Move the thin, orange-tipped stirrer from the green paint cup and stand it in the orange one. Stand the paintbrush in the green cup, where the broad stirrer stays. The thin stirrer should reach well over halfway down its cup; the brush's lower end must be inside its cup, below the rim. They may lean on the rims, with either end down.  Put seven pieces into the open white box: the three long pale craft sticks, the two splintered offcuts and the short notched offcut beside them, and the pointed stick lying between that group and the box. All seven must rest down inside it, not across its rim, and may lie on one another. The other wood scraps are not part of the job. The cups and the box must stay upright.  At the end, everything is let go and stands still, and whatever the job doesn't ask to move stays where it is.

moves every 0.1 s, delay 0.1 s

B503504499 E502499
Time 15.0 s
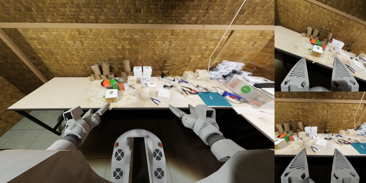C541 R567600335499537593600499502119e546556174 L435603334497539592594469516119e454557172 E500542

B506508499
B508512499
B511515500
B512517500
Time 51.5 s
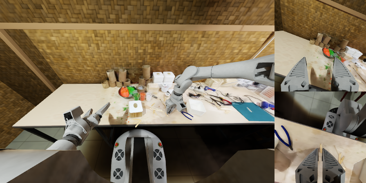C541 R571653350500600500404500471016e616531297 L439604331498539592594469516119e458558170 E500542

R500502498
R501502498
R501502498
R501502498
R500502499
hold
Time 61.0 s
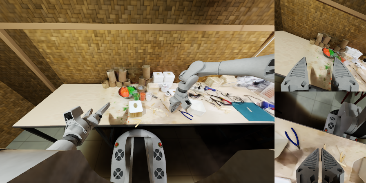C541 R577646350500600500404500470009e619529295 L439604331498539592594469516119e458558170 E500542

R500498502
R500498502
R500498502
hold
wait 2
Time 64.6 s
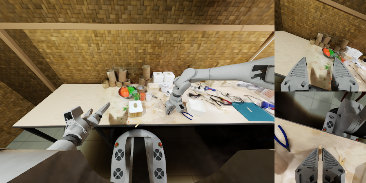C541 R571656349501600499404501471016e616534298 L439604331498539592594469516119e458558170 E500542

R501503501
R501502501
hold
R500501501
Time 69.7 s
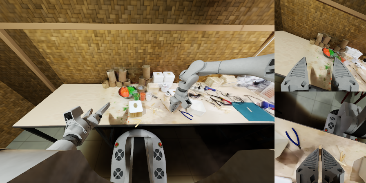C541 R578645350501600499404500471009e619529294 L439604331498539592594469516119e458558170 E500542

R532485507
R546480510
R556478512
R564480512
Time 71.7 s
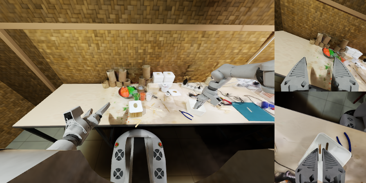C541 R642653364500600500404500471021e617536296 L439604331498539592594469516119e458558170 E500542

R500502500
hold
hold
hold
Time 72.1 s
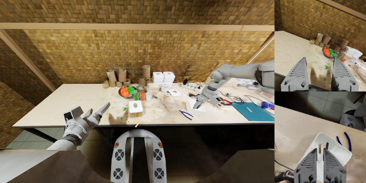C541 R642653364501600500404500471027e616536296 L439604331498539592594469516119e458558170 E500542

hold
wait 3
R500494500
R500488500
R502472500
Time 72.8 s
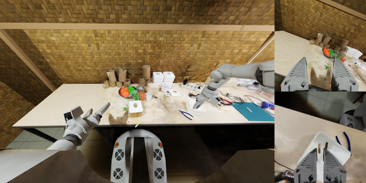C541 R641652364500600500404500471027e617534296 L439604331498539592594469516119e458558170 E500542

R504460500
R497456502500498500500
R491459503501496500500
R474473504501492500500
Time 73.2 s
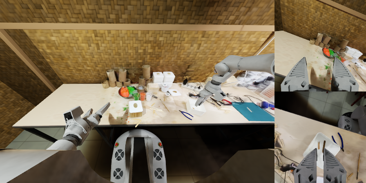C541 R640639364500600499405499469027e619527294 L439604331498539592594469516119e458558170 E500542

R461485504501489499500
R443494504500484499500
R430497505500481500500
R425502506500480500500
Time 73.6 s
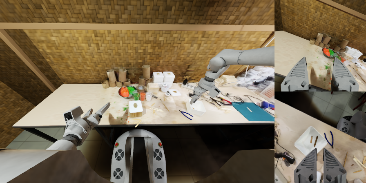C541 R618634365501600500414501450027e620522294 L439604331498539592594469516119e458558170 E500542

R425505506500480500500
R425511504499480500500
R425515503499481500500
R425519503500481500489
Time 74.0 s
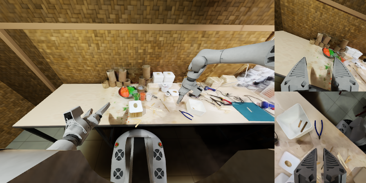C541 R593636367501600500428501431027e614522301 L439604331498539592594469516119e458558170 E500542

R425522503500482500489
R425525503499482500494e461508530
R426526504499483500500e456509529
R433524505500484500500
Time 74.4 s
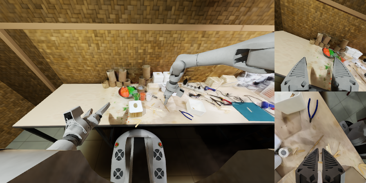C541 R564645369501600500446500416015e602525311 L439604331498539592594469516119e458558170 E500542

R439522503500486501500
R451518503500489500500
R461514503500491500500
R473509503500493500500
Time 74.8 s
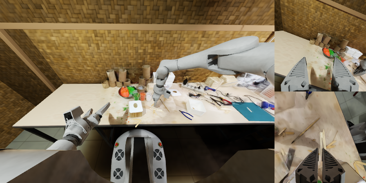C541 R543652370501600500461500408015e587529318 L439604331498539592594469516119e458558170 E500542

R482506503501495500500
R492503503
R497501503
R499500504
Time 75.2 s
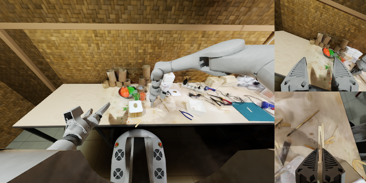C541 R537654369501600500465500406015e582531319 L439604331498539592594469516119e458558170 E500542

R499500504
R499500503
R500500502
hold
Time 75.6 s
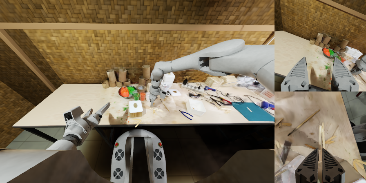C541 R537654370501600500466501406015e582531319 L439604331498539592594469516119e458558170 E500542

hold
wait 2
R503501500499501501509
R506503499499502501509
R506503500499502500505
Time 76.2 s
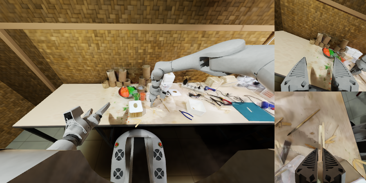C541 R537654370500600500465500406020e583531319 L439604331498539592594469516119e458558170 E500542

R506503499
R506503499
R507504499
R506503498
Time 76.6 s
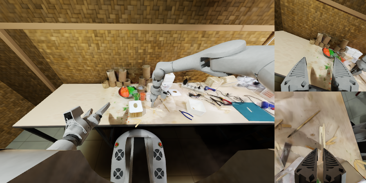C541 R538655371500600500464500407023e583532319 L439604331498539592594469516119e458558170 E500542

R506503498500500500494
R507503499500500500494
R507503500
R504502500
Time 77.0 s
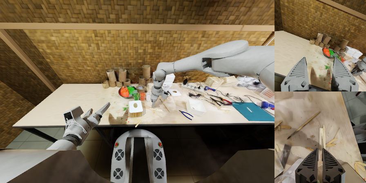C542 R540656370500600500464500407016e585532318 L439604331498539592594469516119e458558170 E500542

R502501499
R502501499
R502501499
hold
hold
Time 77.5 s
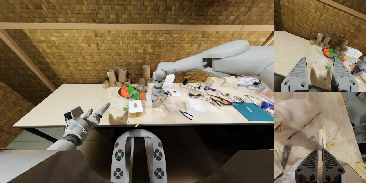C542 R541656370500600499464499407016e585532318 L439604331498539592594469516119e458558170 E500542

hold
R501501500500500499506
R501501500501500499506
R501501500501500499496
R499501498499500500495
hold
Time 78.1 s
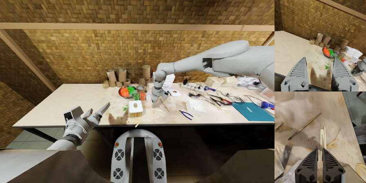C542 R541656370501600500464501407017e585532318 L439604331498539592594469516119e458558170 E500542

hold
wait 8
R500502500
R500504500
R500504500
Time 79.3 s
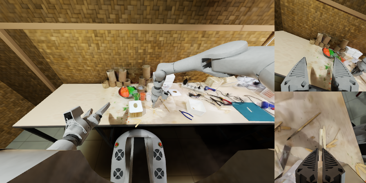C542 R541657370501600500464500407015e585532318 L439604331498539592594469516119e458558170 E500542

R501503501
R501502501
hold
R500501500
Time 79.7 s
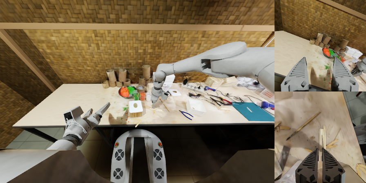C542 R541658370501600500464500407015e585533318 L439604331498539592594469516119e458558170 E500542

R500502500
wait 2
R500502501
R500502501
R500502501
R500502500
R500502500
R500502501
R501502501
R500502500
R500502500
R500502501
R500502501
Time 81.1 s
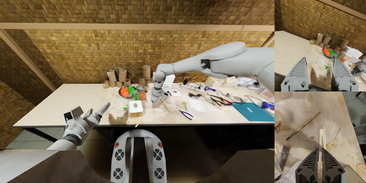C541 R541658370501600499464500407015e584533319 L439604331497539592594469516119e458558170 E500542

R499502501
R499502501
R499502501
R499502501
R499502501
R499502501
R499502501
R499502501
R499502501
R499502501501500500494
R499502501501500500494
R499502500
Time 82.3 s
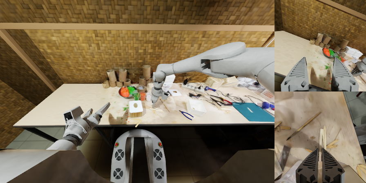C541 R541658370501600500465500406010e585533318 L439604331497539592594469516119e458558170 E500542

R499499501
hold
hold
hold
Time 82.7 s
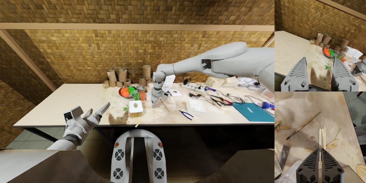C541 R541658370501600500465501406008e585533318 L439604331497539592594469516119e458558170 E500542

hold
R500494500
R500488500
R503480501
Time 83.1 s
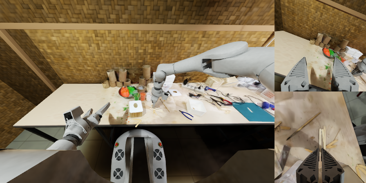C541 R541657370501600501465501406008e586532318 L439604331498539592594469516119e458558170 E500542

R507474500
R515474499
R521476499
R517486499
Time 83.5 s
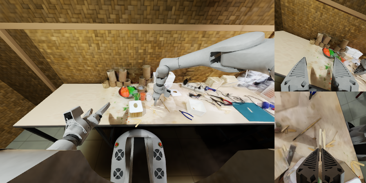C541 R544648369501600500465500406008e589526318 L439604331498539592594469516119e458558170 E500542

R508494502
R503500500
R503500500
R503500500
R503500500
hold
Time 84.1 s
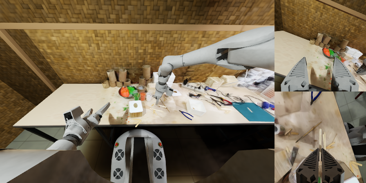C541 R547645369501600500464501407008e592524317 L439604331498539592594469516119e458558170 E500542

hold
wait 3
R505498500500502501500
R510495500500503501500
R523488500502507502500
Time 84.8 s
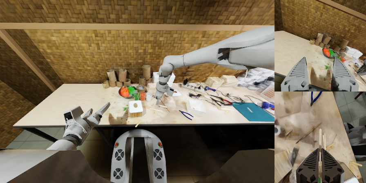C541 R549645369501600500463501407008e595523315 L439604331498539592594469516119e458558170 E500542

R533482500503511503500
R549475499503516504500
R558472500504518505500
R567473499505520506500
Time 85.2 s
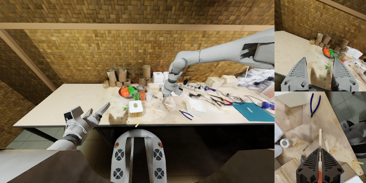C542 R567636369497600505446503416008e609520305 L439604331498539592594469516119e458558170 E500542

R569475499505520506500
R571480499504520506500
R573483500505519506500
R573490501505518505500
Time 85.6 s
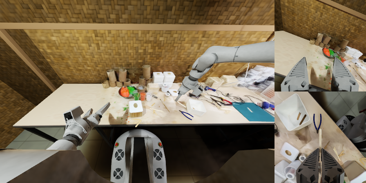C542 R596628367492599512426502433008e624519288 L439604331498539592594469516119e458558170 E500542

R573494502505517505500
R567498502505515505500
R562499502504513505500
R549506501503510504500
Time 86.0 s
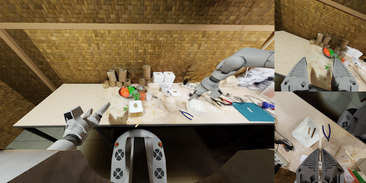C542 R620627367490598519415501448008e630522276 L439604331498539592594469516119e458558170 E500542

R540513501503509502500
R522530500502505501500
R510542500
R501543499
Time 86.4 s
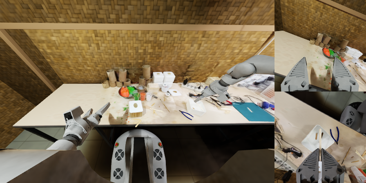C542 R634634368489597523410501457008e630526273 L439604331498539592594469516119e458558170 E500542

R499539499
R498527499
R498518500
R497509502500500501508
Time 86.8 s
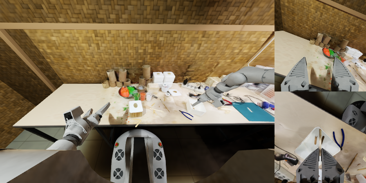C542 R635647367489597523410500456008e629529275 L439604331498539592594469516119e458558170 E500542

R497504502500500501508
R497500503500500501505
R496499503
R496500503
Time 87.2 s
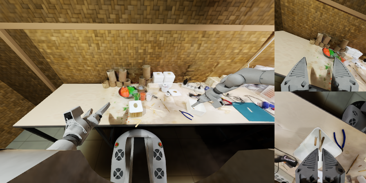C542 R635648367489597522410500456015e629530276 L439604331498539592594469516119e458558170 E500542

R498500502
R499500502
R499499502
hold
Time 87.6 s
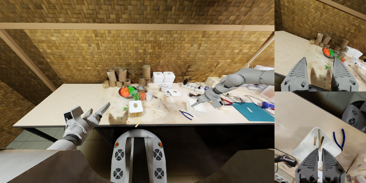C542 R634649367489597522410499456015e629530276 L439604331498539592594469516119e458558170 E500542

hold
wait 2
R500495500
R500489500
R501476499
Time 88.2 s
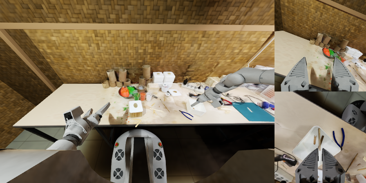C542 R633647368488597523410499456015e629529276 L439604331498539592594469516119e458558170 E500542

R502466499
R491468498499501499500
R481474496498502498500
R462485492497503498507
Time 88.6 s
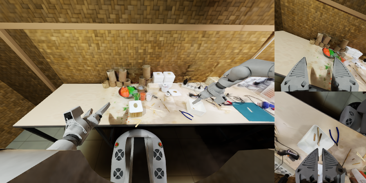C542 R629635367490597521410500457015e630526274 L439604331498539592594469516119e458558170 E500542

R450494489496503498507
R440502484494503498500
R434506483493503497500
R433513480493502497500
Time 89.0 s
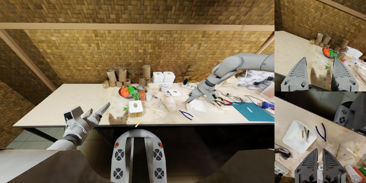C542 R609633364492598517407499463021e629524278 L439604331498539592594469516119e458558170 E500542

R435518481493502497500
R435522483494502497495e483499534
R434523487495502497495
R436525487495502497500
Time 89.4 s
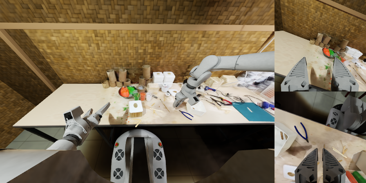C542 R579640356496600508405499469017e622524291 L439604331498539592594469516119e458558170 E500542

R437527487495501497500
R444528486495501498500
R451526487496501498500e472519526
R461520491497501498500e477519520
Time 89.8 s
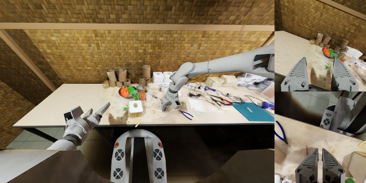C542 R558648352498600503404499471017e613526302 L439604331498539592594469516119e458558170 E500542

R468518490497501499500
R480513494
R487508497
R494504498
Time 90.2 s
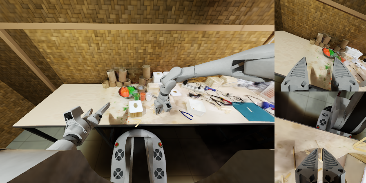C542 R547654349499600500404499472017e606531308 L439604331498539592594469516119e458558170 E500542

R498502499
hold
hold
R500502501499501499509
R500503502499501498509
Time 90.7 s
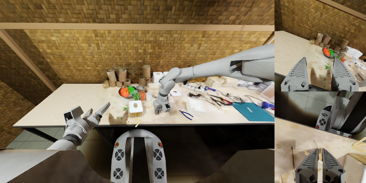C542 R546654349500600500404500473018e605532308 L439604331498539592594469516119e458558170 E500542

R500504501499500499505
R500504499
R500504499500500500492
R501504500500500500492
